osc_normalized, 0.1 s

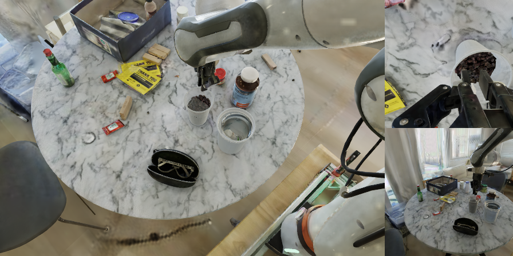R 519 -62 160, -2 10 -99, -96 27 4, 20. Camera 163 288 844, 34 -29 -89, -65 -76 0

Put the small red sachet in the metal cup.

[0.057, 0.061, 0.084, -0.032, 0.003, 0.006, -0.22]
